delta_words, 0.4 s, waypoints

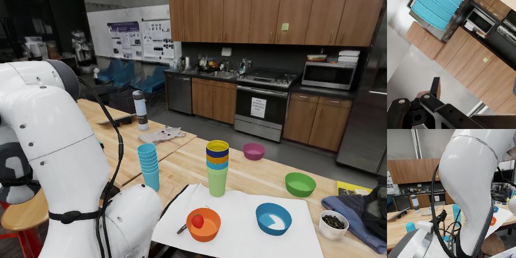R -383 429 746, 83 -4 55, -43 58 69, 88. Camera 653, -2 43 90, 100 4 0

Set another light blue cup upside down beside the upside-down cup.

R right 59 down 2 near 42 tipaway 27 cw 1 tipleft 14
